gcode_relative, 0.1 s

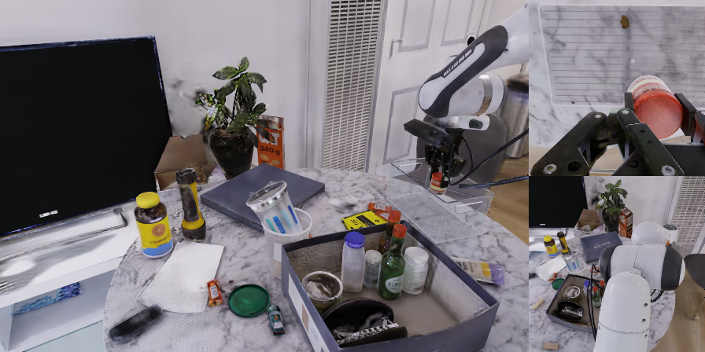R 571 -389 106, -2 1 -100, 86 -50 -2, 42. Camera 261 595 596, 65 -61 -45, -70 -72 -3

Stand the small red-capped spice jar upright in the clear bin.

G91 G1 X0.7 Y-0.2 Z-8.1 A0.0 B0.0 C0.0 S26.1
